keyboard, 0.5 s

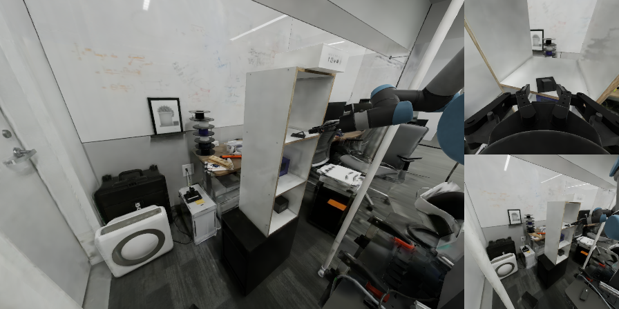R 400 169 699, -71 39 59, 65 1 76, 60. Camera 216, 1 40 92, 100 -2 0

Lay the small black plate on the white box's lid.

> a3 f7 w19 i1 q6 x8
